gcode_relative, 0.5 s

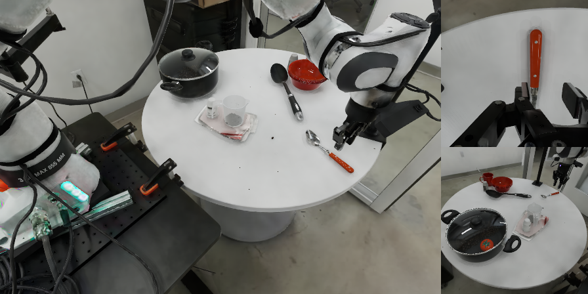R 610 -392 79, 0 0 -100, -96 27 0, 42. Camera 49 -466 604, 45 48 -76, 69 -72 -4

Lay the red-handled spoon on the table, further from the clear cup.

M2
